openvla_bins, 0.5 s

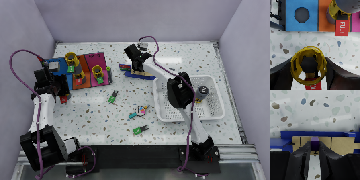R 28 -139 1112, 11 -21 97, 98 16 -8, 14. L -384 -4 956, -12 -23 96, 98 -16 8, 56. Camera 967, 0 -49 -87

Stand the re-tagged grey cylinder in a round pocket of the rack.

128 128 128 128 128 128 22 106 103 158 128 117 107 126
